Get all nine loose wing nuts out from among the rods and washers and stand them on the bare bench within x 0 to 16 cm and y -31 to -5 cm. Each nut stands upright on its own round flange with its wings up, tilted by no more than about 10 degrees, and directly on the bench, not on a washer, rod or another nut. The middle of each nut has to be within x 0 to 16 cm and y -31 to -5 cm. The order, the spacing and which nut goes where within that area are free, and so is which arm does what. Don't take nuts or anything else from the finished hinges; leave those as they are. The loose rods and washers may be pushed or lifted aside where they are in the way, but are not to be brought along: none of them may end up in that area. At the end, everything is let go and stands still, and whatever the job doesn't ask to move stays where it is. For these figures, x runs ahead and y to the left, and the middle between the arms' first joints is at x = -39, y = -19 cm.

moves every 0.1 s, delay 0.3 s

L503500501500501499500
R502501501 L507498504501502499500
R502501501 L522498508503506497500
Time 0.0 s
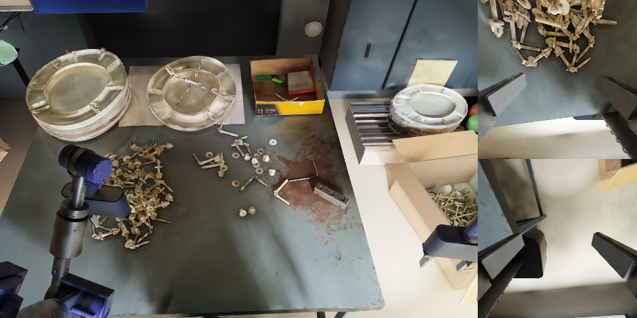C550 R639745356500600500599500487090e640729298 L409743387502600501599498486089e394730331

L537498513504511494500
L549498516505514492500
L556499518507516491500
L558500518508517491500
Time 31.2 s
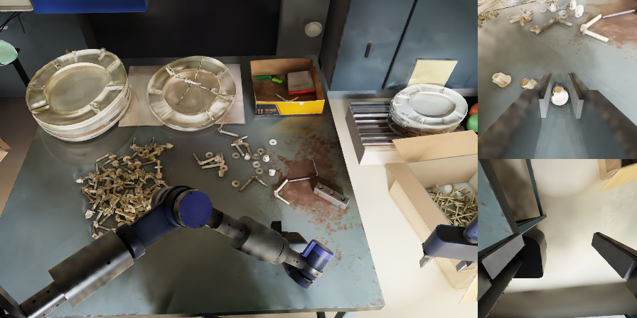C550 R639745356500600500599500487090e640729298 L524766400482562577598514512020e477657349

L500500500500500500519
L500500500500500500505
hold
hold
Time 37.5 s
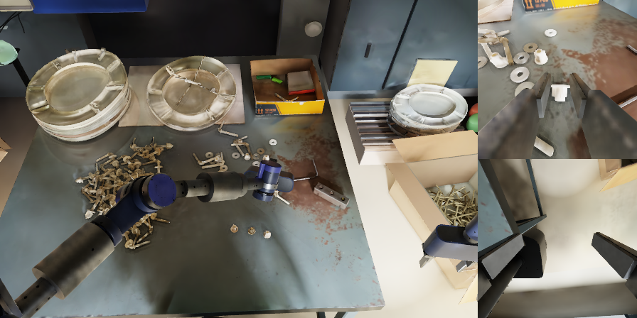C550 R639745356500600500599500487090e640729298 L532767460517562576598500478024e456666365

L499485499
L499486499
L500490499
L500494500
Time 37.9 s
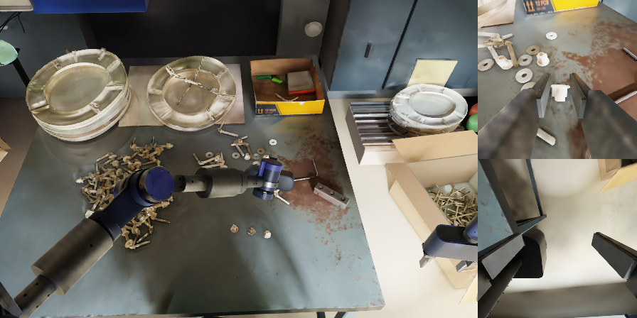C550 R639745356500600500599500487090e640729298 L532763459517563576598501478024e455663367

L500497500
hold
hold
hold
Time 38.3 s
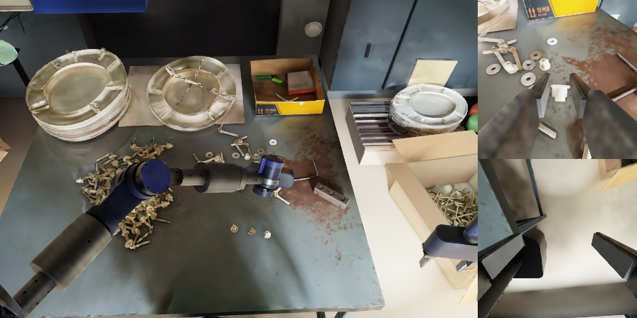C550 R639745356500600500599500487090e640729298 L532760458517563576598501478024e454659368

L500498496498499497500
L501496493496498495500
L502490478486495487500
L502486463476491479500
L502485455469486476500
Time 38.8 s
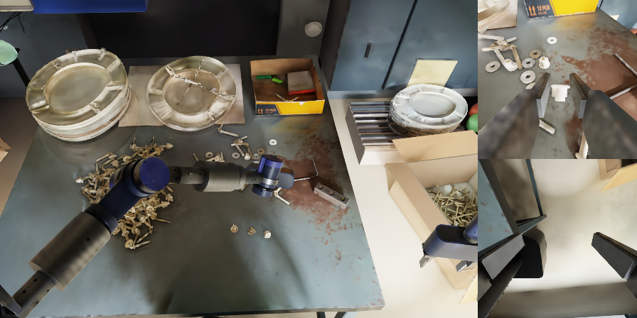C550 R639745356500600500599500487090e640729298 L532759457518564575598498479024e452657370

L502487449464482475500
L503492447462480478500
L501498447460479481500
L502505445459477486500
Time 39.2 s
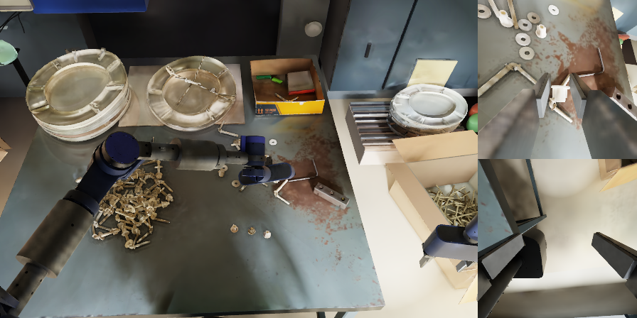C550 R639745356500600500599500487090e640729298 L533754440530581551593464503024e436650378

L502510445458477490500
L504515446459479494500
L503519447459480498500
L503521461470486500500
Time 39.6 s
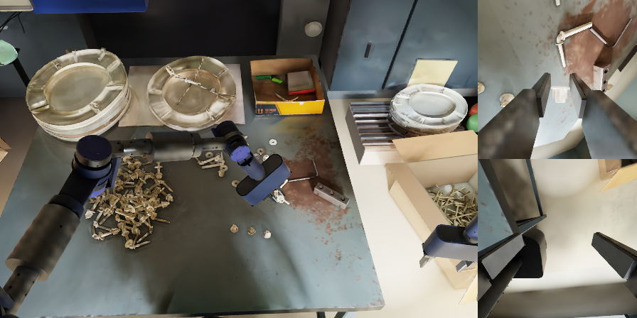C550 R639745356500600500599500487090e640729298 L534754416542590509572460557024e422658381

L502523474481492501500
L501521487491496501500
L501518495
L500512498
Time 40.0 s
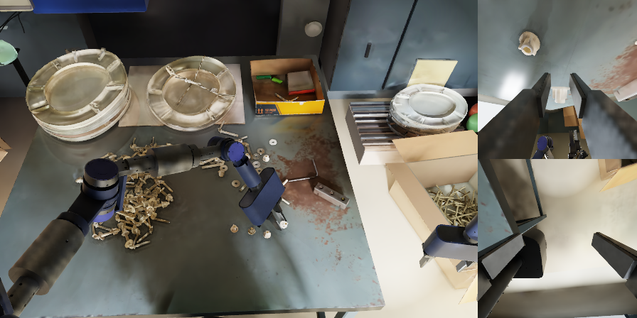C550 R639745356500600500599500487090e640729298 L535763397547585475552496585024e423672377

L500507500
L500503500
L500502499
hold
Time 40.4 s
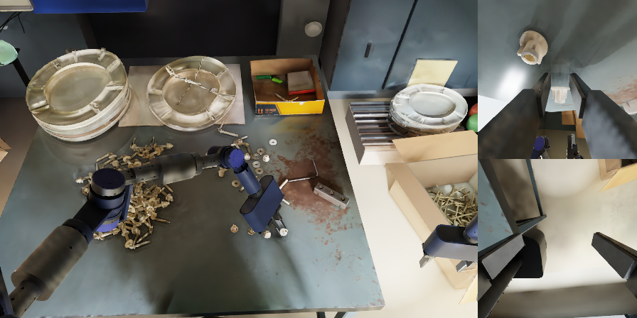C550 R639745356500600500599500487090e640729298 L535769395547584472551500586024e426677375

hold
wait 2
L500500500500500500514
L500500500500500500512
hold
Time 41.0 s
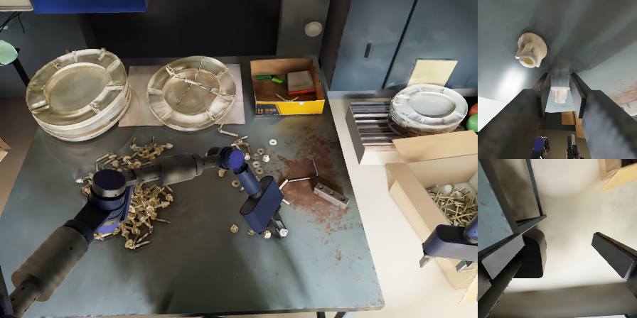C550 R639745356500600500599500487090e640729298 L535769395547584472551500586024e426677375

hold
hold
hold
L500497501
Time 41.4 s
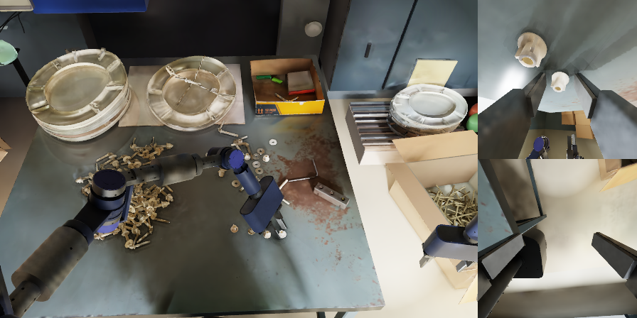C550 R639745356500600500599500487090e640729298 L535769395547584472550500586036e426677375

L499495501
L497487502
L495480504
L495480513507503498500
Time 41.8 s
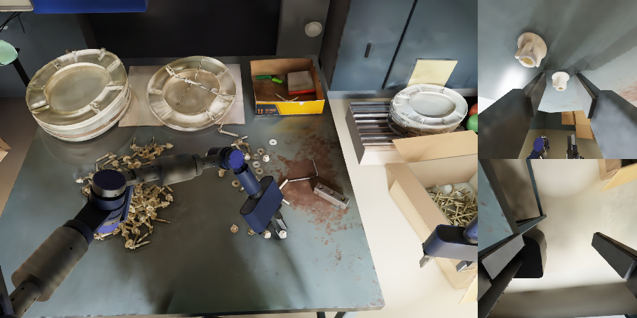C550 R639745356500600500599500487090e640729298 L535769395547584472551500586036e425677375

L495483519513506496500
L494485534524512494500
L494486547533517493500
L494486554538519496500
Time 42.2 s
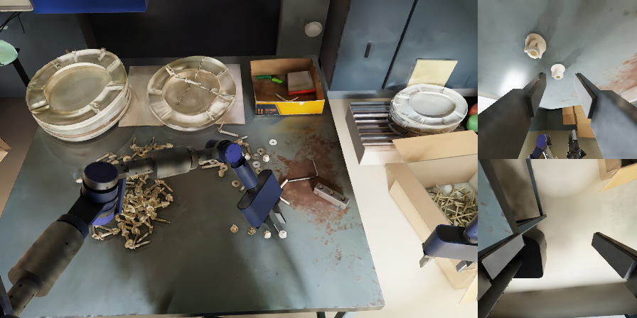C550 R639745356500600500599500487090e640729298 L533762398548585476553494584036e421672378

L492489556541519498500
L493490556541520502500
L492492556541519505500
L493494556542518509500
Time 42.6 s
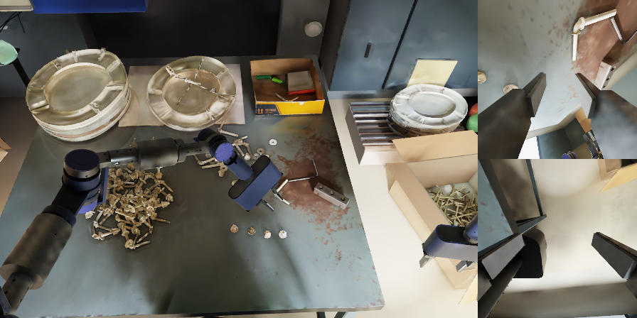C550 R639745356500600500599500487090e640729298 L531756419552585507570453553036e412666381

L495495555541517512500e520479502
L493499556541516517500
L494500554541514520500
L496502549537511520500
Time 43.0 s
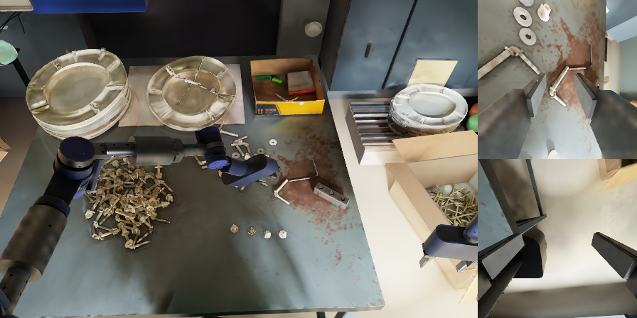C550 R639745356500600500599500487090e640729298 L527754444551574544583445497036e413659382

L496506544532508519500
L499510531521505513500
L502514518510502507500
L503509510505501504500
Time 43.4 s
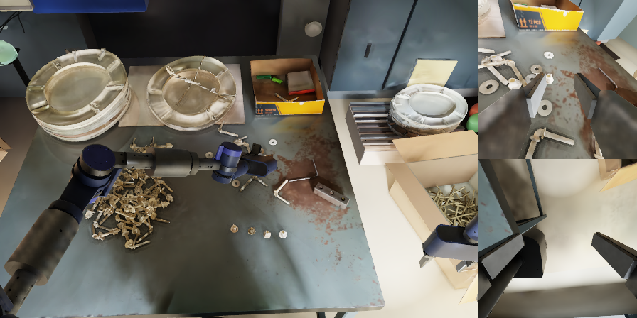C550 R639745356500600500599500487090e640729298 L525753466544553572589484458036e424663380

L503505504e524493493
L502502501e513494497
hold
hold
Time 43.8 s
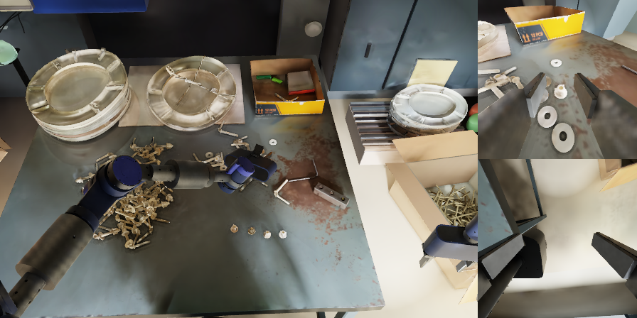C550 R639745356500600500599500487090e640729298 L525759473540547578589500454036e437666376

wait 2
L502503502500500499506
L503506504500500500506
L503508504
L504508503
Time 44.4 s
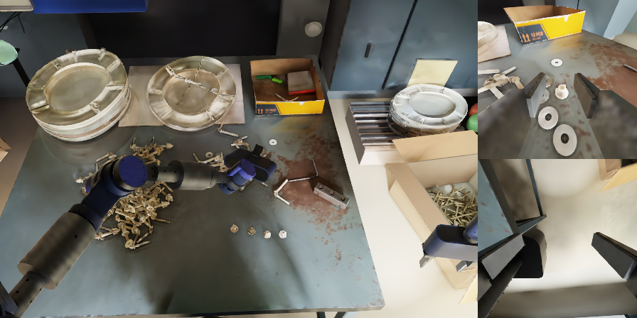C550 R639745356500600500599500487090e640729298 L526759474541547579589500454038e440665375

L504508503
L503508504
L502506503e512505492
L501505501e512502493
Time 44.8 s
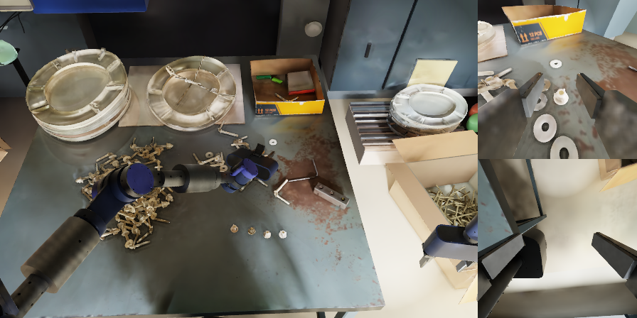C550 R639745356500600500599500487090e640729298 L527761476541546579589500454042e443668372

L501503502
L501503502
L501503501
L500502500
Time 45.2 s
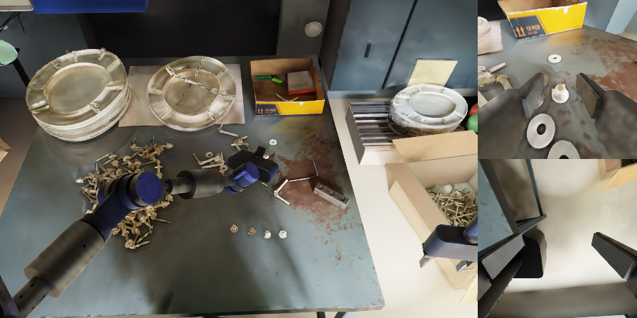C550 R639745356500600500599500487090e640729298 L528765477541547578589501454042e447671369

hold
Le505498498
Le505499498
hold
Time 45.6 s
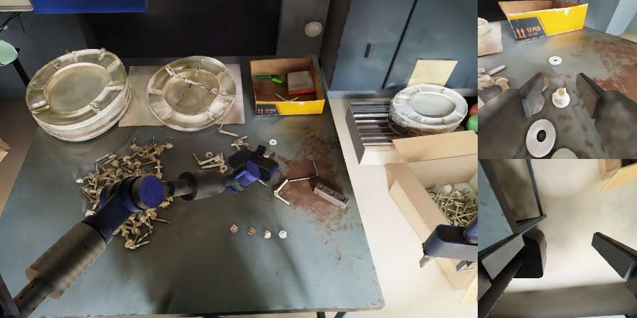C550 R639745356500600500599500487090e640729298 L528765477541546579589500454042e449672368

hold
hold
hold
hold
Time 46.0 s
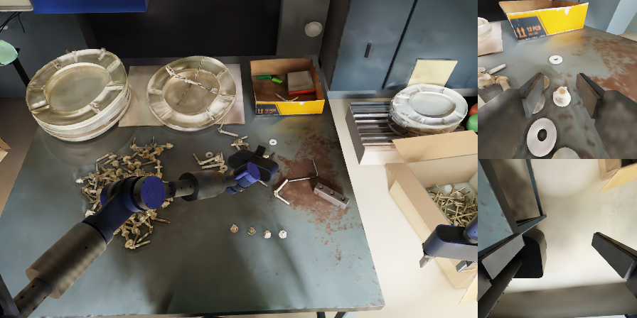C550 R639745356500600500599500487090e640729298 L528765477540546579589501454042e449672368

hold
hold
L500500499
L498500497
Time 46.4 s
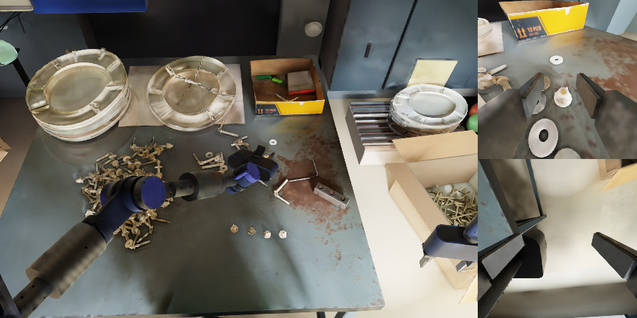C550 R639745356500600500599500487090e640729298 L528765478540546579589501454042e449672368

L499500498
hold
hold
hold
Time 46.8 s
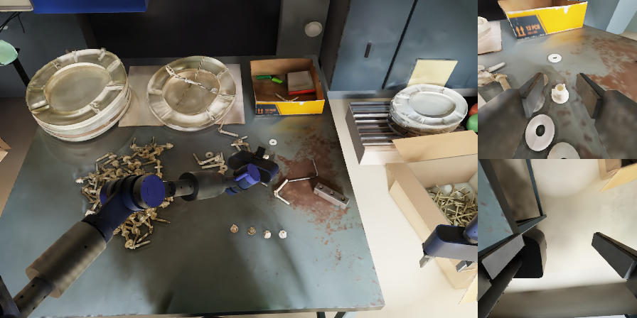C550 R639745356500600500599500487090e640729298 L528765476541547579589501454042e449671368

L500500500500500500495
L500500500500500500495
L500500500500500500493
L500500500500500500493
L499500500500500500493
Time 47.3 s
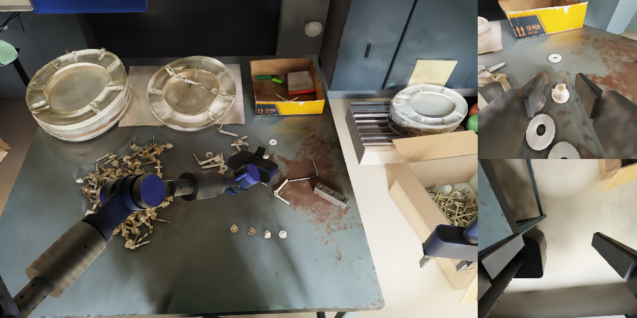C550 R639745356500600500599500487090e640729298 L528765476541547579589501454038e449671368

L500500500500500500493
L500500500500500499493
L500500500500500500493
L500500500500500500493
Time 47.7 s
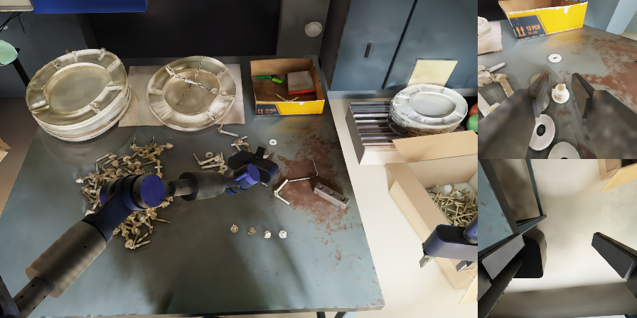C550 R639745356500600500599500487090e640729298 L528765476541547579589501454028e449671368

L500499500500500500493
L500500500500500500493
L500500500500500500493
L500501500500500500495
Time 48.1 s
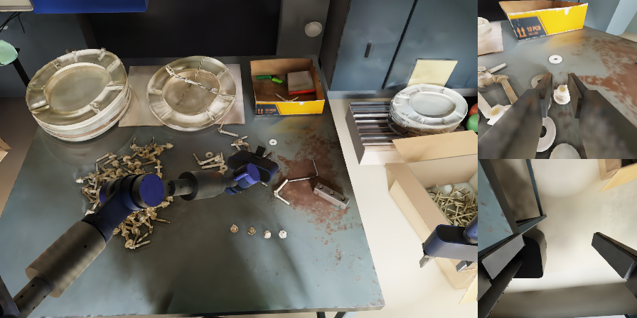C550 R639745356500600500599500487090e640729298 L528765477541546579589500454019e449671368

L500500500500500500495
L500497500500500500507
L500495500
L499491498
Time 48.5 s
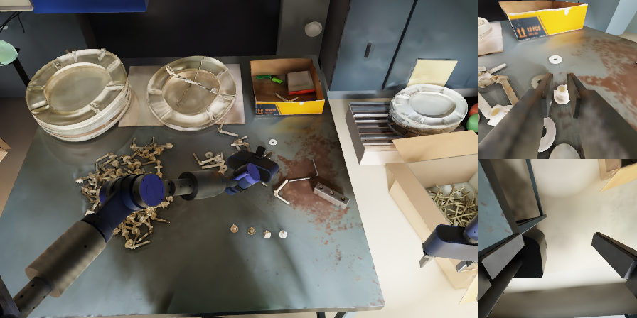C550 R639745356500600500599500487090e640729298 L528765477541546579589500454017e449671369

L498486498
L499486498
L499486499e502481504
L499490500e504486502
